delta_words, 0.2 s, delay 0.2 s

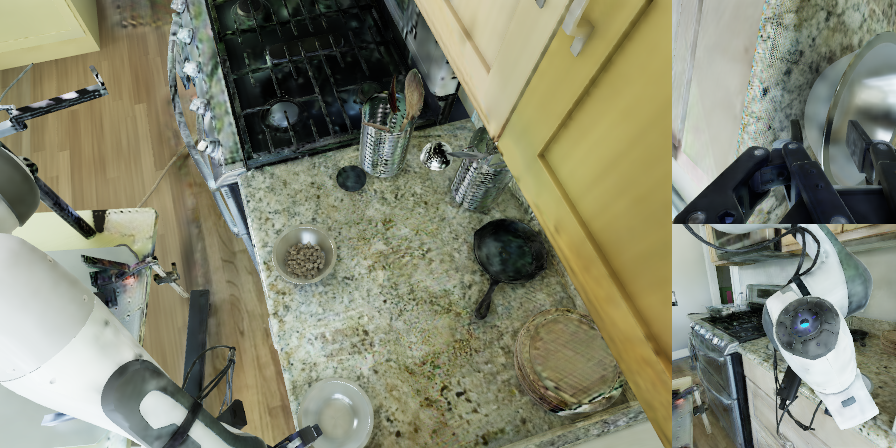R -45 904 14, 57 74 37, 62 -68 40, 37. Camera 945, 0 90 44, 100 -1 0

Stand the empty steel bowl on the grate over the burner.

R left 1 down 1 near 1 cw 1 close 37
